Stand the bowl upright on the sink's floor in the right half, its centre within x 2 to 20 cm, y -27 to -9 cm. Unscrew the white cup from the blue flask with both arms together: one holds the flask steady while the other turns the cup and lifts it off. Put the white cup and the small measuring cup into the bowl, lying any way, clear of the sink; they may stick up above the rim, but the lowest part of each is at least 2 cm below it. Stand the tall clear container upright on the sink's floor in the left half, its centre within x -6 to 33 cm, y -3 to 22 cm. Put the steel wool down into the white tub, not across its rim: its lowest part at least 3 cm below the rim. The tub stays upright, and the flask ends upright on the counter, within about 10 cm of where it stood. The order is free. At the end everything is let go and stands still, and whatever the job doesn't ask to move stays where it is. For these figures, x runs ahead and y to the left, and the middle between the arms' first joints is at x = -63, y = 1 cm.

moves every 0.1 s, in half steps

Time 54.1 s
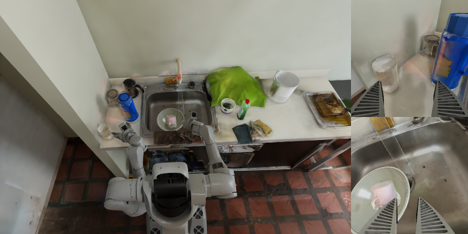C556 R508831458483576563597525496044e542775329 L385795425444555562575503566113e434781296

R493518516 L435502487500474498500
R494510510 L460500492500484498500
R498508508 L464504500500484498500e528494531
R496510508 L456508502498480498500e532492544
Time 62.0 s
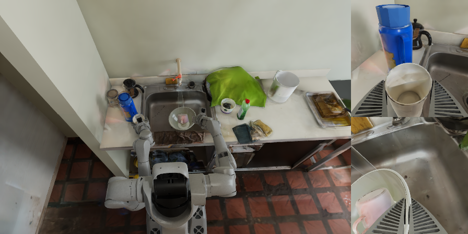C556 R529843476485575564597524495008e551768343 L421798444471559575593501536099e434780307

R530502497 L550498539500524504500
R530500499 L554498545500524502500
R528502499 L554500549500524500500
R528500501 L551498553500524500500
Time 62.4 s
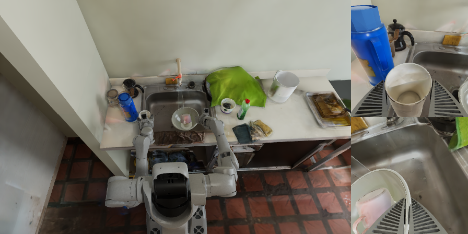C556 R535844476484576564597524495008e554767343 L432798453483559579598502520098e427778313

R524502501 L547496554500524502500e451484550
R520504501 L545496556500522502500e449480554
R516506501 L535498558500520502500
R516506503 L537498560502522500500
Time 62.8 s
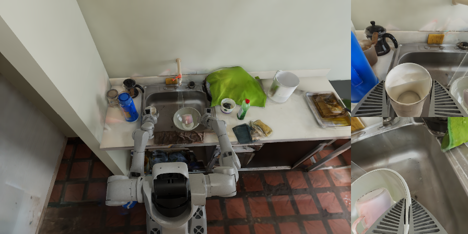C556 R538845476484576563597525495008e556767343 L442799464496560580600502503098e419775322

R514506503 L537508558502520500500
R512508503 L533518554502518502500
R508508500 L530534548500516502500
R508508500 L522544543500514500500
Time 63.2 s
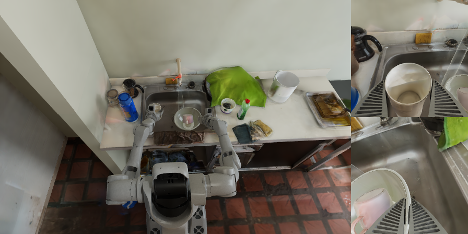C556 R540846476484575564597525495008e557766344 L450805473507559580600502490098e413771329

R506506498 L513554531500508500500
R506506498 L505560522502504502500
R506506498 L501566516
R504508498 L498568510
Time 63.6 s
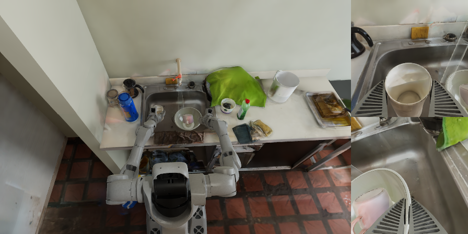C556 R540846476484575564597525495008e557766344 L453817477509559580599502487098e411769331

R504508498 L496572506
R504506498 L498574506
R502506498 L498568504
R502506498 L498556504
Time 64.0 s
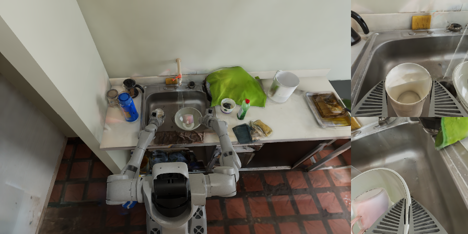C556 R541847476484575564597525495008e557766344 L453831478509559580599502487098e412769331

R502506498 L500540506
R502504498 L500520506
R502504498 L502516506
R502504498 L502518506
